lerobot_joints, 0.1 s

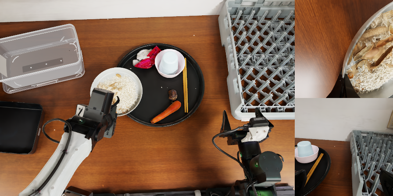R joints -3 0 1 -5 -4 -3, 243 -251 183, 100 1 -7, 2 -100 6, 94. L joints -19 74 43 -34 -3 -95, 280 159 96, 42 -11 -90, 88 -21 43, 2. Camera 28 47 893, 37 -2 -93, -5 -100 0
{"right_j1.pos": -2.6, "right_j2.pos": 0.4, "right_j3.pos": 1.2, "right_j4.pos": -5.2, "right_j5.pos": -3.7, "right_j6.pos": -3.2, "right_grip.pos": 100, "left_j1.pos": -18.6, "left_j2.pos": 73.7, "left_j3.pos": 43.1, "left_j4.pos": -33.6, "left_j5.pos": -2.8, "left_j6.pos": -94.7, "left_grip.pos": 2}

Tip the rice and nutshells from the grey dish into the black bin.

{"right_j1.pos": -2.6, "right_j2.pos": 0.4, "right_j3.pos": 1.2, "right_j4.pos": -5.2, "right_j5.pos": -3.7, "right_j6.pos": -3.2, "right_grip.pos": 100, "left_j1.pos": -9.6, "left_j2.pos": 66.6, "left_j3.pos": 41.2, "left_j4.pos": -37.0, "left_j5.pos": 1.6, "left_j6.pos": -83.7, "left_grip.pos": 0}
